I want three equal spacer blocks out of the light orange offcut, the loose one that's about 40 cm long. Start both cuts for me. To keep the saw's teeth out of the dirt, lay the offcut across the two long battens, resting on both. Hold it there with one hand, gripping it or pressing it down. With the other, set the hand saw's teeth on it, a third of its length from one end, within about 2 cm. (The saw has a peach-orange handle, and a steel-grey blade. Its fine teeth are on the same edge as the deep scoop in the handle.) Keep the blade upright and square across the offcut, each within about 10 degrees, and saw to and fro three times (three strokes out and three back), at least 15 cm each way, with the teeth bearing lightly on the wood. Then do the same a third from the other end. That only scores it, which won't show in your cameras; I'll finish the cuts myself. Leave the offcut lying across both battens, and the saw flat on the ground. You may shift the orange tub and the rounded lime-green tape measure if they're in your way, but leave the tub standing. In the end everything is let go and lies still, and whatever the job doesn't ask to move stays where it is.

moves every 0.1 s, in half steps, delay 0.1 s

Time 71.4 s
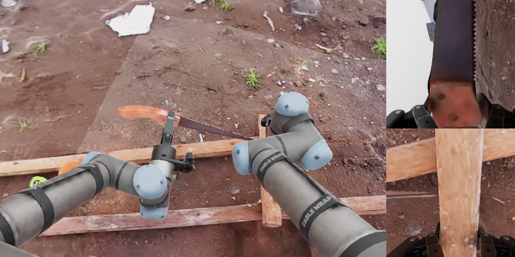C561 R571711328504599484599495489048 L486683364511504599483598498073

L536508498
L534508498
L530506499
L530506497
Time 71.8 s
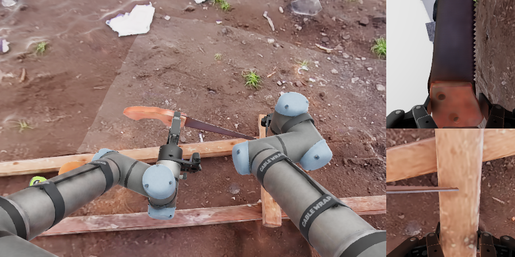C561 R571711328504599484599495489048 L491683364510504599482598498073

L530506497
L528506497
L524506498
L520510498
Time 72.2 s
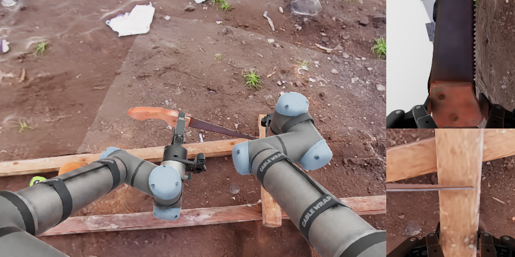C561 R571711328504599484599495489048 L495684364510504599482598498073

L518512498
L516516498
L514514499
L512514499
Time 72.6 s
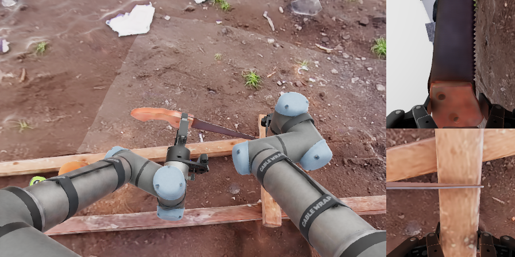C561 R571711328504599484599495489048 L497685363510504599482598498073

L508514499
L504514500
L502514500
L500514498
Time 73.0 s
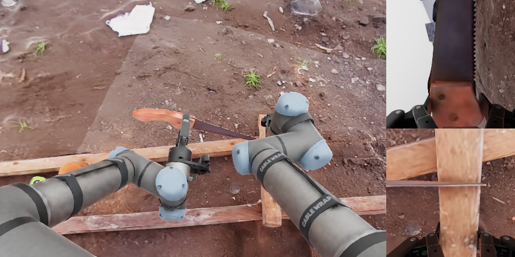C561 R571711328504599484599495489048 L498687364510504599482598498073

L500514498
L500514498
L500514498
L500512498
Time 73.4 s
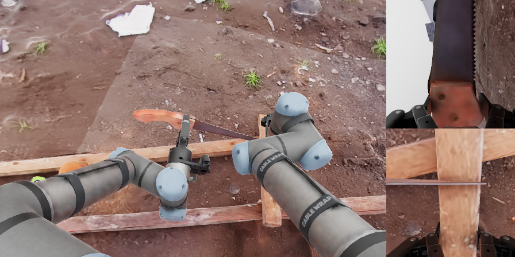C561 R571711328504599484599495489048 L498688364510504599483598498073

L500512496
L500510496
L498512496
L498512496
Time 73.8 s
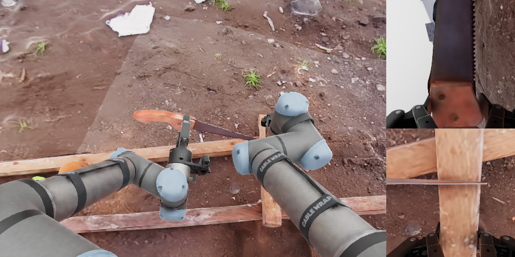C561 R571711328504599484599495489048 L498689364510504599483598498073

L498512498
L498512498
L498512498
L498512498
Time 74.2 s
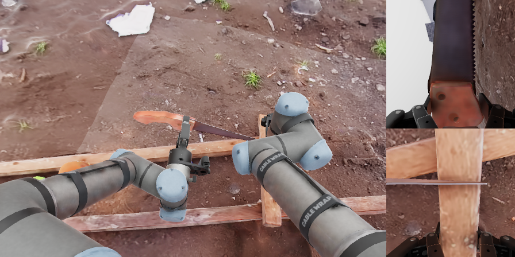C561 R571711328504599484599495489048 L498690364510504599483598498073

L498510498
L500508498
L500508498
L500506498
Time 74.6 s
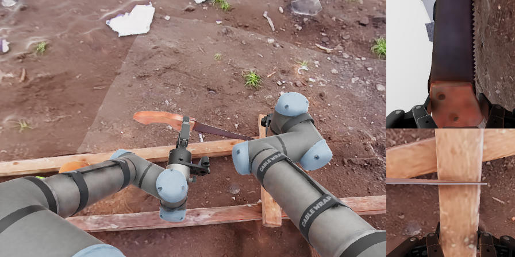C561 R571711328504599484599495489048 L498690364510504599483598498073

L500506498
L500504498
hold
hold
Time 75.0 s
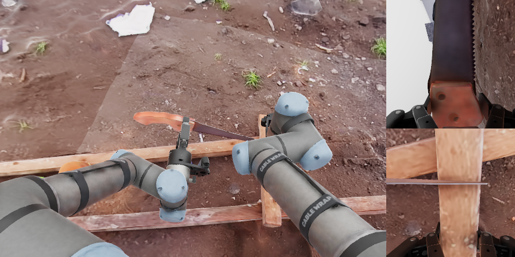C561 R571711328504599484599495489048 L498691363510504599483598498073

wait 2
L512498499
L524498500
L534496498
L542494500502502500490
L542496500
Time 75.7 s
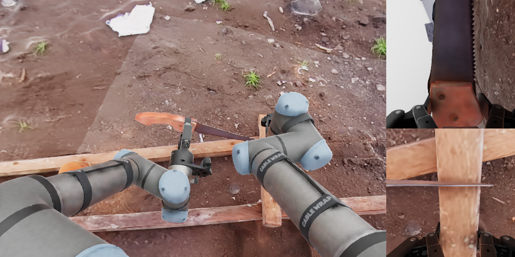C561 R571711328504599484599495489048 L500691363510504599482598498073

L544496499
L546498497
L548500495
L548500495
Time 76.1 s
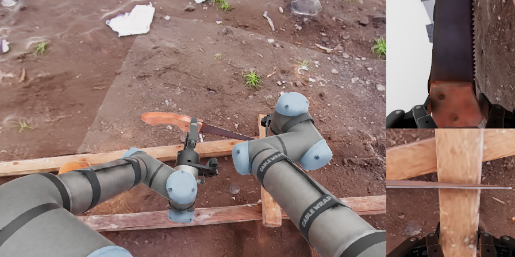C561 R571711328504599484599495489048 L505691363511504599483598498073

L546500493
L546500493
L548502493
L548502493
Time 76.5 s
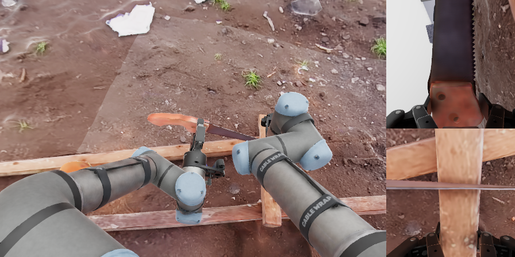C561 R571711328504599484599495489048 L511691362511504599483598498073

L550502493
L548502493
L548502493
L548502493
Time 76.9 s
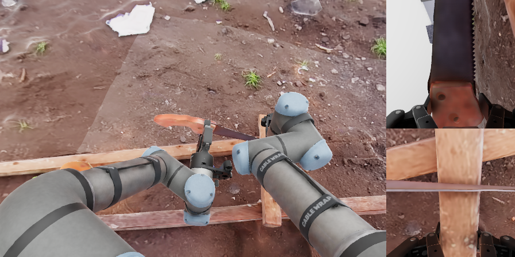C561 R571711328504599484599495489048 L517691361511503599483598498073

L548502493
L549502491
L547502491
L547502491
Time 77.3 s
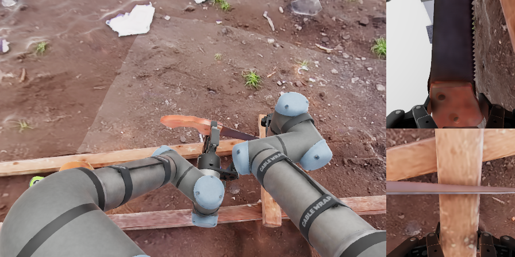C561 R571711328504599484599495489048 L523692360511503599483598499073

L548502493
L548502493
L550502493
L548502493
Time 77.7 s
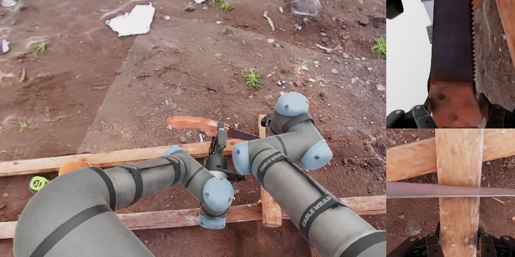C561 R571711328504599484599495489048 L528692359511503599483598499073

L548502493
L547504491
L547504491
L549504491
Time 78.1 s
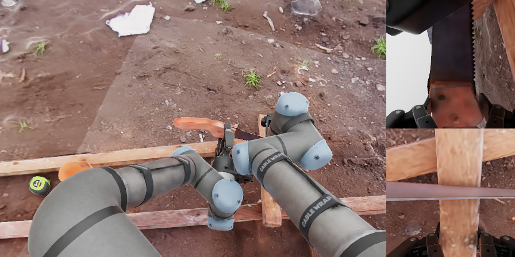C561 R571711328504599484599495489048 L534692358511503599483598499073

L548504493
L524502498
L500500502
L480498504
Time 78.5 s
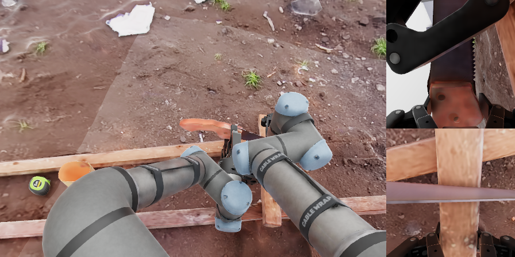C561 R571711328504599484599495489048 L538693357511503599483598499073

L467498507
L457496509
L453494509
L451494511
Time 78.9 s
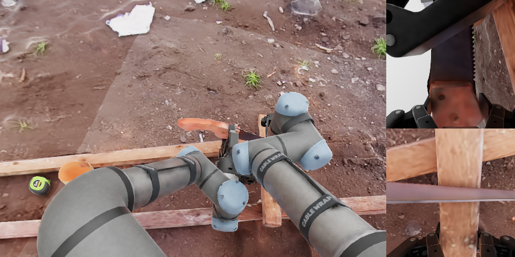C561 R571711328504599484599495489048 L535693357511503599483598499073

L451494511
L449494511
L451494511
L451494511
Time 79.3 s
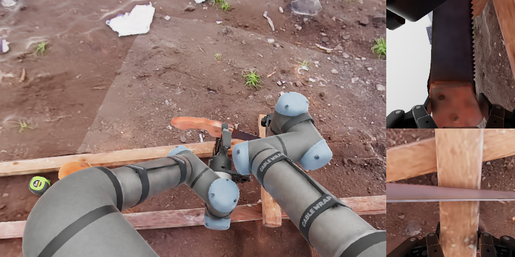C561 R571711328504599484599495489048 L530692358511504599483598498073

L451494509
L451494509
L451494509
L453494511
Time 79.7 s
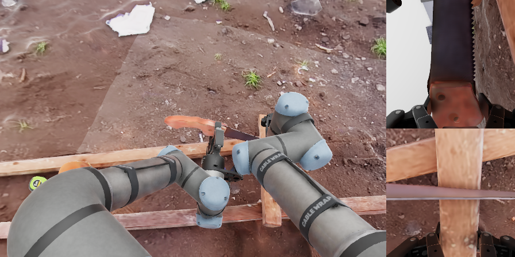C561 R571711328504599484599495489048 L524692359511504599483598498073

L453496511
L451496511
L451494511
L449494511
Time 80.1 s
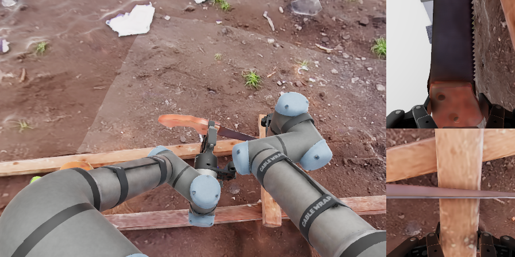C561 R571711328504599484599495489048 L518692361511504599483598498073

L453494511
L453494511
L451494511
L451494509
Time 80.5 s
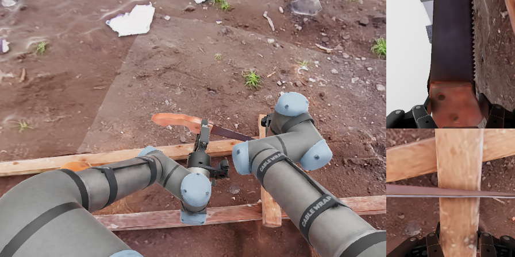C561 R571711328504599484599495489048 L513691362511504599482598498073

L449494509
L453494509
L453494511
L453494511
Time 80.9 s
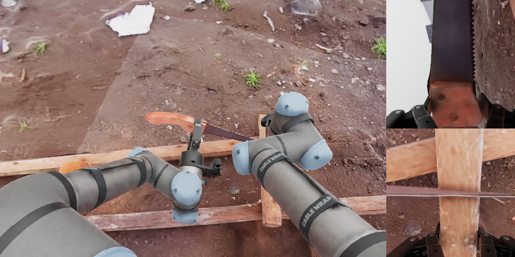C561 R571711328504599484599495489048 L506691363511504599482598498073

L451494511
L451494511
L453494509
L477494506
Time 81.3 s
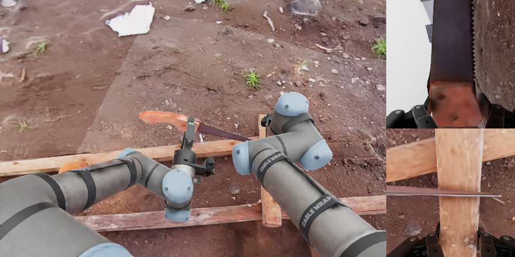C561 R571711328504599484599495489048 L501691364511504599482598498073

L498496502
L520496498
L534498495
L542498494
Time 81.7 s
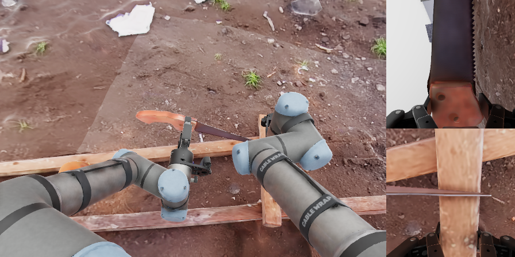C561 R571711328504599484599495489048 L500691364511504599483598498073

L544500493
L546500493
L548500493
L550500493
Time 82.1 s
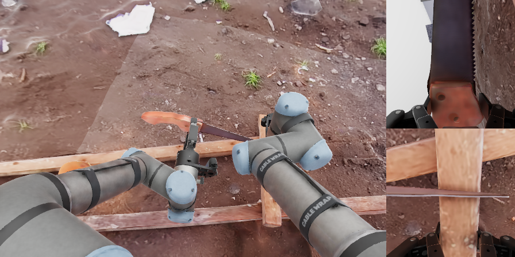C561 R571711328504599484599495489048 L506691363511504599482598498073

L548500493500498500490
L548500493
L548500493
L548500493
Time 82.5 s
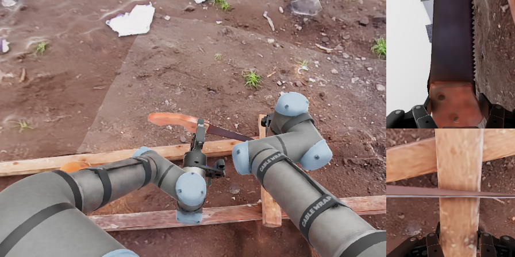C561 R571711328504599484599495489048 L511691362511504599482598498073

L548500493
L546500493
L548500493
L548502493
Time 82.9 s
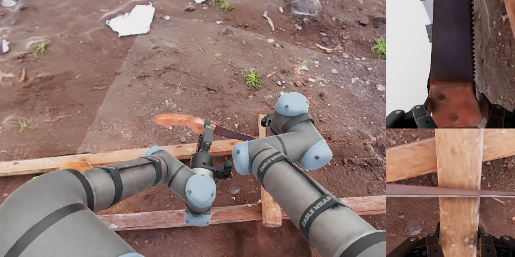C561 R571711328504599484599495489048 L517691361510504599482598498073

L548502493
L550502493
L548502493
L548502493
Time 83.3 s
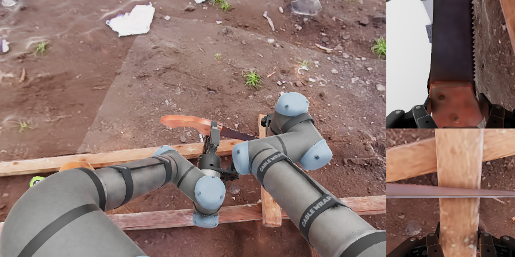C561 R571711328504599484599495489048 L523692360510504599482598498073

L548502493
L548502493
L550502493
L548502493
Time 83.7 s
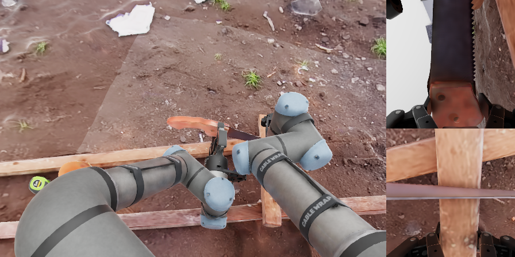C561 R571711328504599484599495489048 L528692359510504599482598498073

L548502493
L548502493
L547504491
L549504491
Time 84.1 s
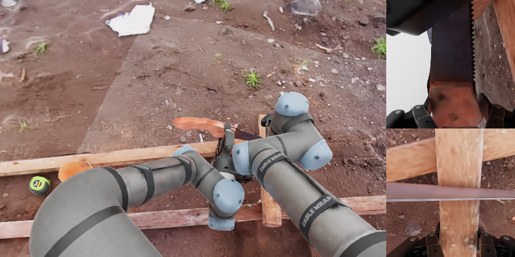C561 R571711328504599484599495489048 L534692358510504599482598498073

L547504491
L524502498
L500500502
L479498506
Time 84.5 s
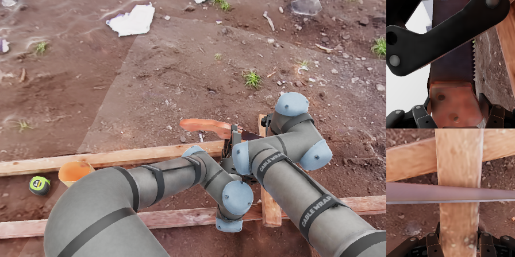C561 R571711328504599484599495489048 L538693357510504599482598498073

L465496508
L457494509
L453494509
L453494511
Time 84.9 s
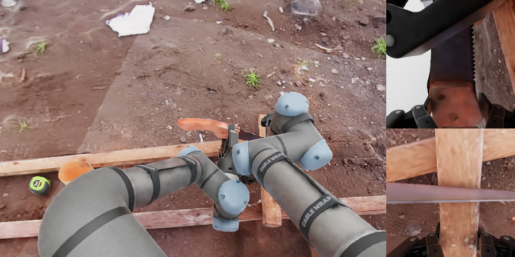C561 R571711328504599484599495489048 L535693357510504599482598498073

L451494511
L449494511
L453494511
L451494511
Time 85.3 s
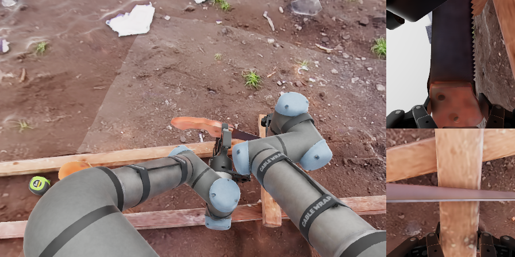C561 R571711328504599484599495489048 L529692358510504599482598498073

L451494511
L451494511
L451494509
L453494509
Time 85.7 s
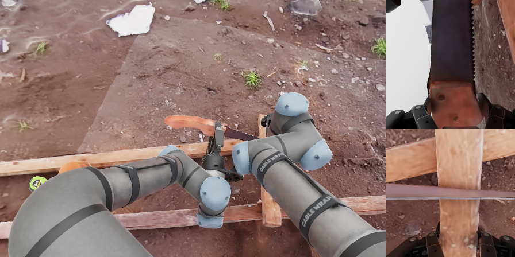C561 R571711328504599484599495489048 L523692360510504599482598498073

L453494509
L451494511
L451494511
L449494511
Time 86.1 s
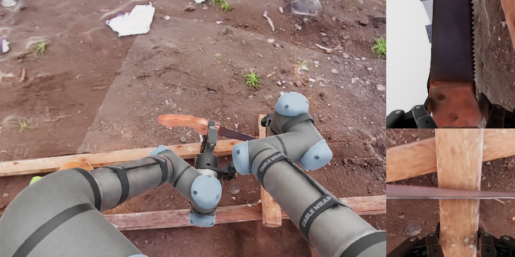C561 R571711328504599484599495489048 L518692360510504599482598498073

L453494511
L453494511
L453494511
L451494511
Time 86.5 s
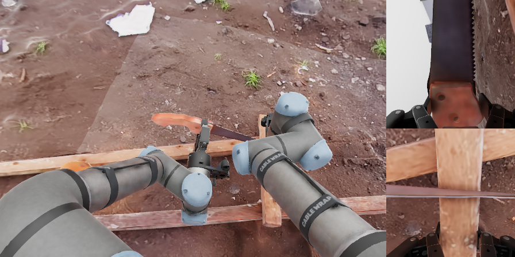C561 R571711328504599484599495489048 L513691361510504599482598498073

L451494511
L453494509
L453494509
L451494509
